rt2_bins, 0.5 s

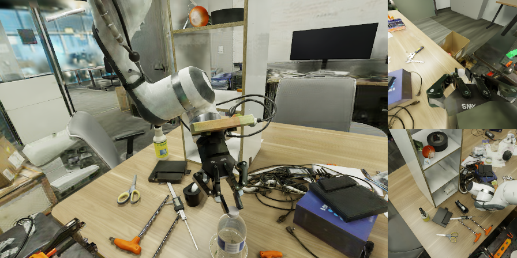R 409 -206 231, -50 -60 -63, -77 64 0, 25. Camera 118 -332 563, 74 54 -41, 56 -83 -7

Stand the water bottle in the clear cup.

0 128 128 128 128 129 129 254
